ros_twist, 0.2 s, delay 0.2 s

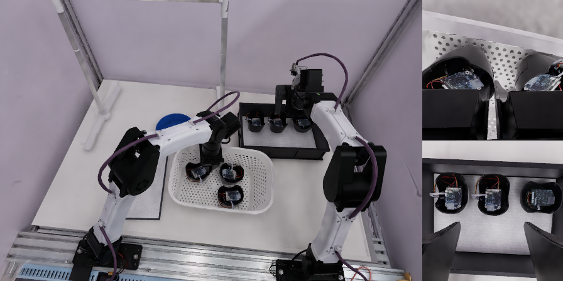R 525 -243 167, 71 8 -70, 12 -99 0, 78. L 308 24 63, 17 6 -98, 18 -98 -3, 4. Camera -128 1 874, 56 3 -83, 9 -100 3

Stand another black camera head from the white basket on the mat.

right_twist: {linear: {x: 0.004, y: 0.000, z: -0.009}, angular: {x: 0.00, y: 0.00, z: 0.00}}
right_gripper: {position: 0.077}
left_twist: {linear: {x: -0.004, y: 0.017, z: 0.175}, angular: {x: -0.05, y: -0.08, z: -0.04}}
left_gripper: {position: 0.000}
